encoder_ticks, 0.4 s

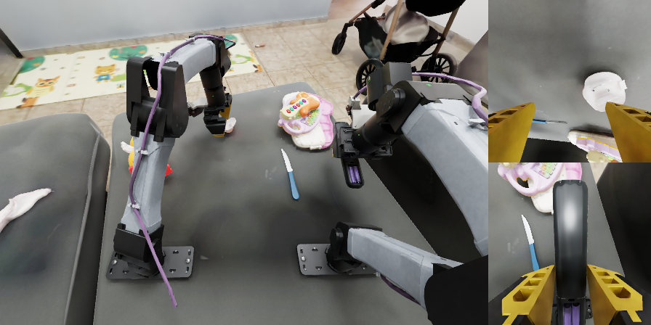R joints -6 60 54 -62 3 -2, 222 -264 157, 36 -9 -93, -9 -99 6, 39. L joints -17 137 126 -86 11 -101, 406 69 74, -18 -15 -97, 98 -11 -16, 93. Camera -102 14 570, 58 -2 -81, -2 -100 1
1974,2730,2659,1341,2083,2022,39,1850,3612,3484,1065,2175,900,93

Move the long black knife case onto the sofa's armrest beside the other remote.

1762,2752,2777,1273,2011,1883,28,1850,3612,3484,1065,2175,900,93
